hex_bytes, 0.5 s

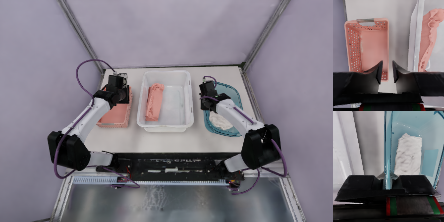R 212 735 445, 13 80 58, 99 -11 -7, 11. L -271 687 477, -6 74 67, 100 9 -1, 29. Camera 859, -3 87 49, 100 3 0

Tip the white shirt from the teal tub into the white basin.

80E7FD7FE7F981E7FEFFF800800800800800800A80
